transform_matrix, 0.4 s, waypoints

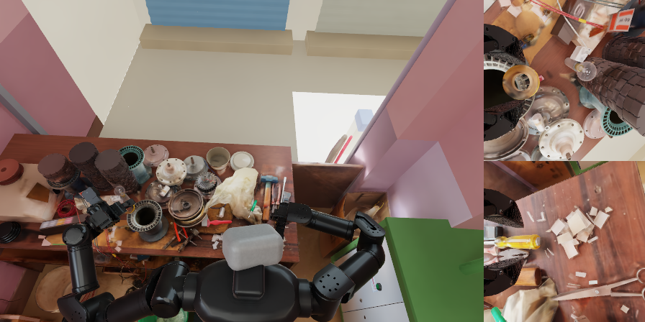R 403 -168 63, 25 -5 -97, 20 98 0, 45. L 365 557 227, 52 5 -85, 60 -73 32, 55. Camera -93 25 1377, 54 1 -84, 4 -100 2
right matrix: -0.948 0.198 0.249 0.403 0.191 0.980 -0.050 -0.168 -0.254 0.000 -0.967 0.063; gripper: 0.045
left matrix: 0.608 0.598 0.522 0.365 0.679 -0.733 0.049 0.557 0.412 0.325 -0.851 0.227; gripper: 0.055

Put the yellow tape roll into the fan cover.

right matrix: -0.948 0.198 0.248 0.403 0.191 0.980 -0.050 -0.168 -0.253 0.000 -0.967 0.063; gripper: 0.046
left matrix: 0.662 0.353 0.661 0.421 0.343 -0.927 0.153 0.406 0.667 0.126 -0.734 0.213; gripper: 0.014
